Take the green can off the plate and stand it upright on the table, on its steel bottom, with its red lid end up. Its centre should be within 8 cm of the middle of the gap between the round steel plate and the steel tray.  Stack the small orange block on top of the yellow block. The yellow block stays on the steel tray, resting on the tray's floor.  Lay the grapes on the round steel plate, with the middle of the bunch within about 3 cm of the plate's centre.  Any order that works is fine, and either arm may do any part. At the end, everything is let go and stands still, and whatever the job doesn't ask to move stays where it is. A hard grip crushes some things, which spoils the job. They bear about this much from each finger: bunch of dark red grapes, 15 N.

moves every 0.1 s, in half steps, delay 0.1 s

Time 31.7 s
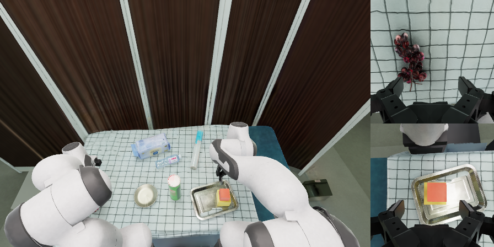C550 R553734349500594466400500501085e555619264 L375758348503598482600496495085e424619286

L459518491507512507500
L461518491505510506500
L462516493504510504500
L464518493502510504500
L464518495502510504500
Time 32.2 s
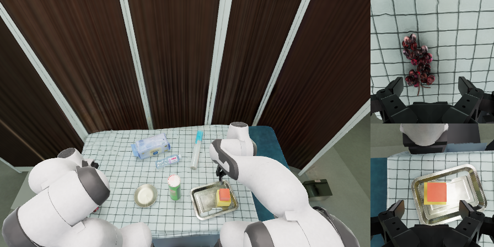C550 R553734349500594466400500501085e555619264 L371760346501599488600498492085e424619286

L466520495502508504500
L468520495500508504500
L472520496498506504500
L476518498496506502500
L478516500496506502500
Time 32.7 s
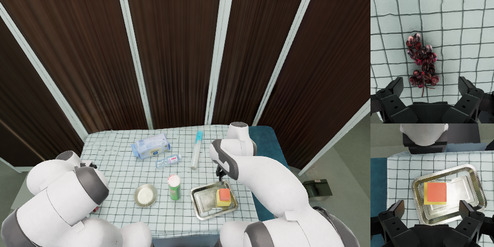C550 R553734349500594466400500501085e555619264 L369761346500600490600499491085e423619286

L478514500496506502500
L478512502496506502500
L478512502496506502500
L480512502496504502500
L482508505
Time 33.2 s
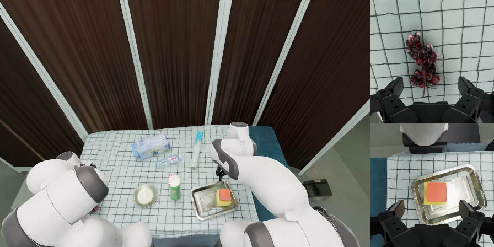C550 R553734349499594466400500501085e555619264 L368762345500599490599499489085e422619287

L487504507
L493500507
L500498504
L504496500
L504496498
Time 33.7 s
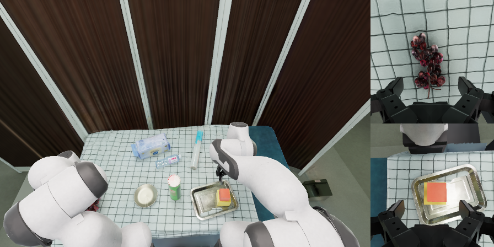C550 R553734349499594466400500501085e555619264 L366763346499599488599500488085e421620290

L504496496
L504496496
L504496496
L504496498
L504496498
L504496498
L504496498
L504496498
L504496498
L504496498
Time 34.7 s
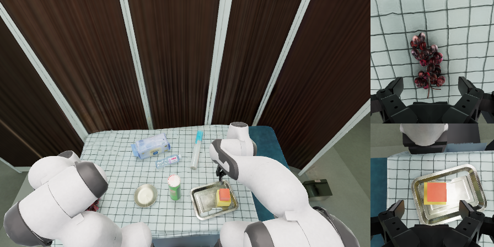C550 R553734349499594466400500501085e555619264 L366763346499599488599500488085e421620290

L504496498
L502496498
L502498498
hold
hold
hold
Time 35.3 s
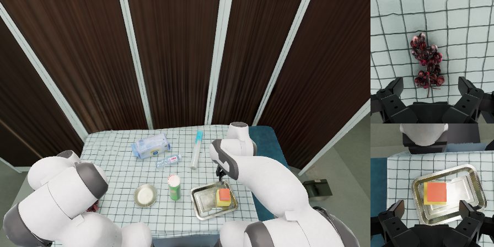C550 R553734349499594466400500501085e555619264 L366763346499599488599500488085e421620289

hold
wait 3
L490516497
L481532490502496502500
L481538490
L483544493
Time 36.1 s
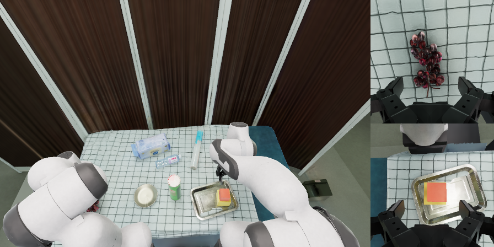C550 R553734349499594466400500501085e555619264 L366764345499599489599500489085e421620290

L487566493
L486584495
L488604495
L489616493
L489598491
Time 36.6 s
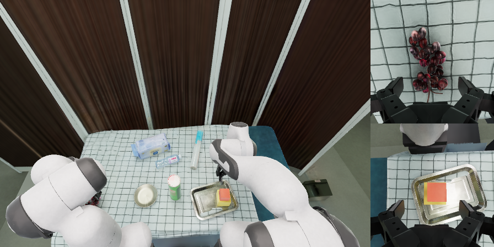C550 R553734349499594466400500501085e555619264 L365773343497599490600502490085e418622296

L491576489
L490550495498500496483
L490528505500500496483
L489518509502500496483
L489516513
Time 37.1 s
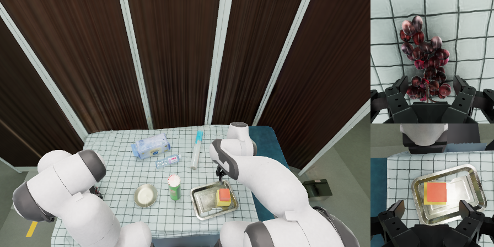C550 R553734349499594466400500501085e555619264 L365781340498599488599501490068e414625303

L491516513
L491516513
L491516511
L491516507
L494514503
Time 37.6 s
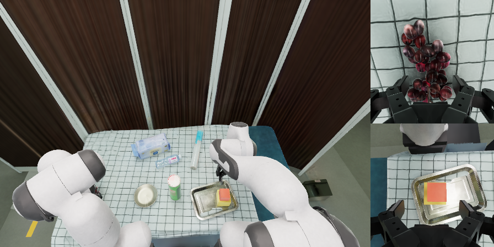C550 R553734349499594466400500501085e555619264 L364782341499599489599500490068e414626304

L496510502
L498504500
L500498500500500500483
L500494500500500500483
L502494500500500500484
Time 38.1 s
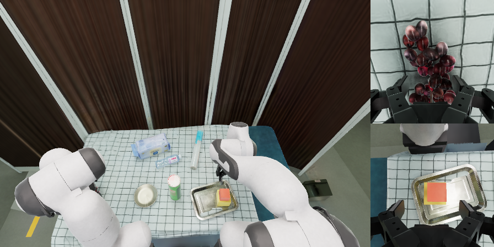C550 R553734349499594466400500501085e555619264 L364784342499599488599500490053e412627307

L502494498
L502494498
L502494498
L502494498
L502494498
L502494498
L502494498
L502494498
L504468498
L504444498
L524416502
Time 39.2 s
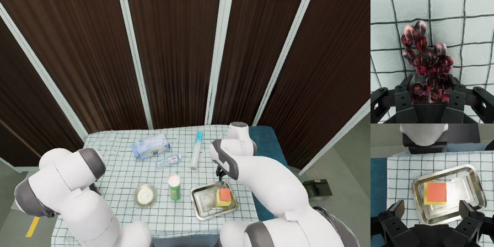C550 R553734349499594466400500501085e555619264 L364782342500599488600499490051e414626304

L542398503
L542420501
L535450495
L521480488
L509500483
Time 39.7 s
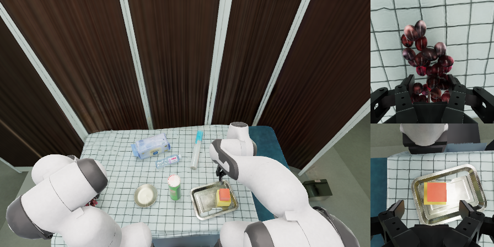C550 R553734349499594466400500501085e555619264 L368768344501599490599498490051e420621293

L505508484
L503508488
L501504492
L500502498
hold
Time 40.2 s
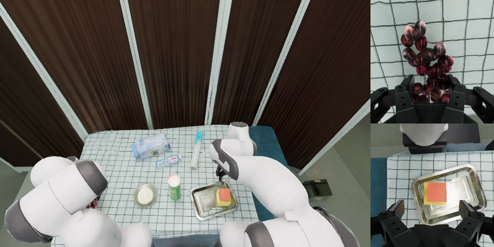C550 R553734349499594466400500501085e555619264 L369769342500599488599499490051e420620291

hold
hold
hold
hold
hold
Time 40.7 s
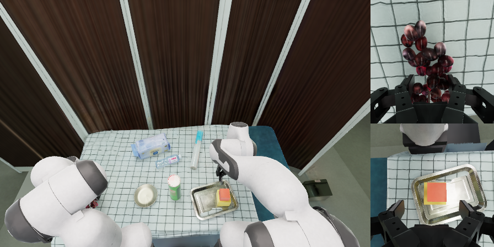C550 R553734349499594466400500501085e555619264 L369769342499599488599500490051e421620292

hold
L530502502
L560502507
L584500509
L601496512
L605492513
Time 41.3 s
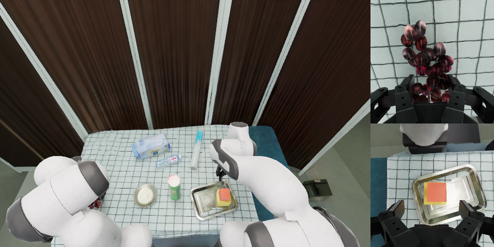C550 R553734349499594466400500501085e555619264 L377771343499599487600500490051e422620291

L605488513
L582488509
L580488509
L582490509
L592492510
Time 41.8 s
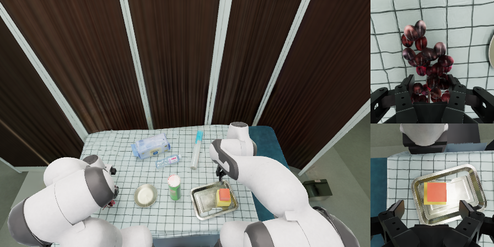C550 R553734349499594466400500501085e555619264 L395770345499599488599500490051e427618287

L578492508
L582492509
L586492509
L595492512
L582492509
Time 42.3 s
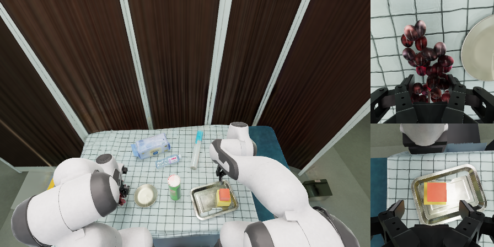C550 R553734349499594466400500501085e555619264 L408771347498599487599501489051e430618285

L586492509
L590492509
L597492512
L584492509
L586492509
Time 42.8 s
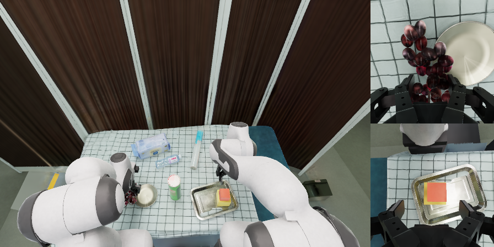C550 R553734349499594466400500501085e555619264 L424771348497599488599501488051e433618285

L590492509
L599492510
L582492509
L554502506
L526512506
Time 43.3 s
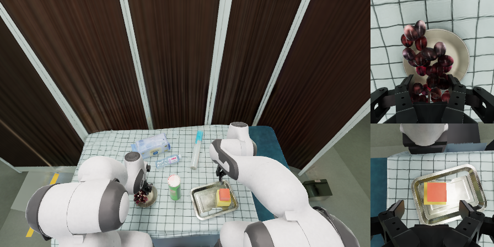C550 R553734349499594466400500501085e555619264 L438771349497599488599502488051e436618285

L512522505500496496500
L508532503498494496500
L508540501498494496500
L508546501496496496500
L506548502496496498500
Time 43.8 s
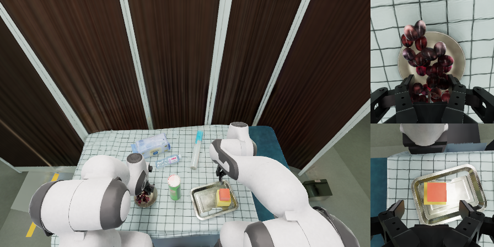C550 R553734349499594466400500501085e555619264 L438773350497600490599501488051e436618288

L506546502496496498500
L506542504496496498500
L503536506
L503530508
L503526510
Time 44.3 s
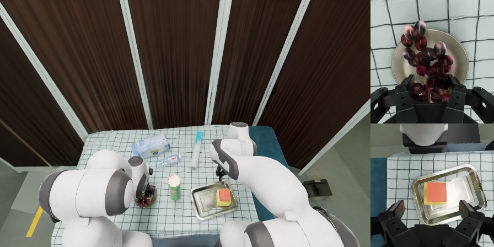C550 R553734349499594466400500501085e555619264 L439778349498599490599501489051e436620295

L503520510
L503516512
L503514512496498498534
L503512514496498498534
L503512514496498498534
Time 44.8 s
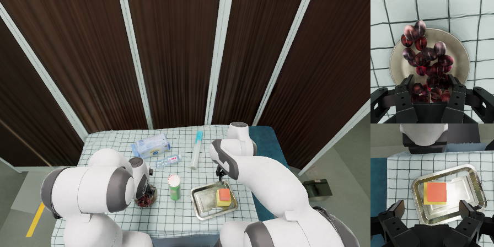C550 R553734349499594466400500501085e555619264 L439779349498599490599501489064e436620297

L503512512496498498521
L503512506496498498508
L502508500
L502504498
hold
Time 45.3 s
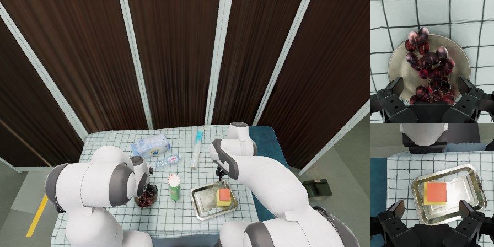C550 R553734349499594466400500501085e555619264 L439782350499599488600500491085e436621300

L498494498
L498492498
L498492498
L498492498
L500478504
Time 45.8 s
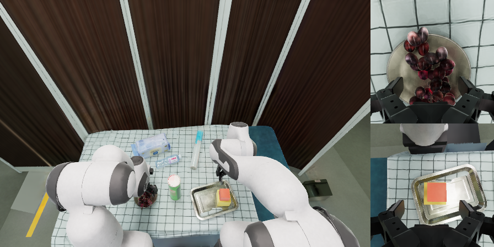C550 R553734349499594466400500501085e555619264 L439782350499599488600499490085e436621300

L499464512
L501418514
L501378516
L501346512
L501330508508500501500
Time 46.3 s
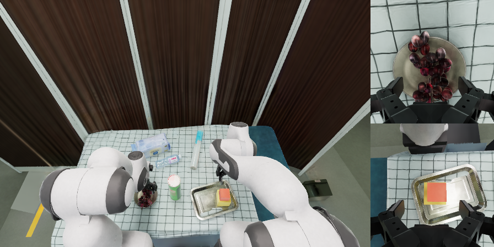C550 R553734349499594466400500501085e555619264 L439771353500599485600499490085e436619290

L502370500508500501500
L500420494508500501500
L501468490
L501500486
L501512484
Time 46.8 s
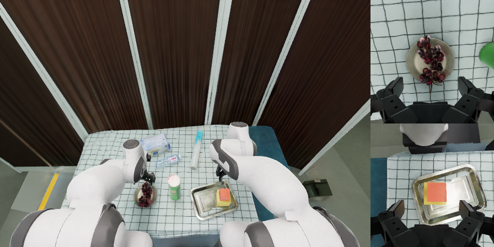C550 R553734349499594466400500501085e555619264 L439753355499599489600500490085e436617269

L501512486
L503508492
L502504498
L504502504
L504500504
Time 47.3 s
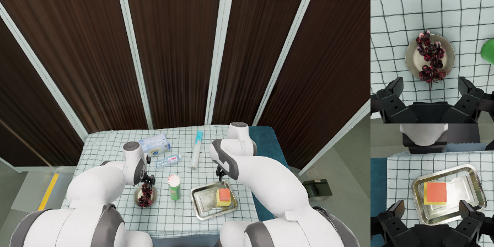C550 R553734349499594466400500501085e555619264 L439755353499599488599500490085e436617269

L504498502
L502498502
hold
hold
hold
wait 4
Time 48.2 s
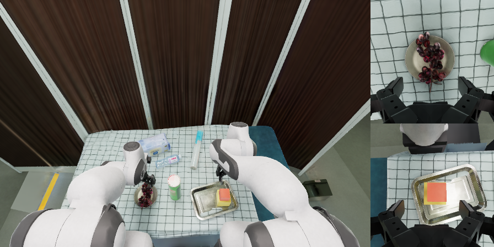C550 R553734349499594466400500501085e555619264 L439755353499599489599500490085e436617269

hold
hold
hold
hold
hold
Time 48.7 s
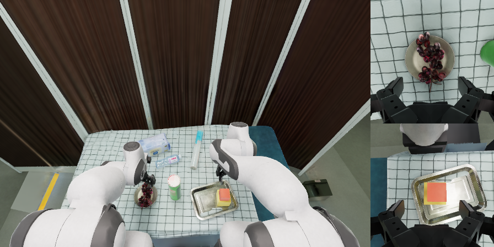C550 R553734349499594466400500501085e555619264 L439755353499599489600500490085e436617269

hold
hold
hold
hold
hold
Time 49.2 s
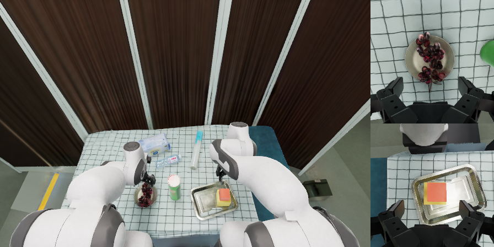C550 R553734349499594466400500501085e555619264 L439755353499599489600500490085e436617269

done
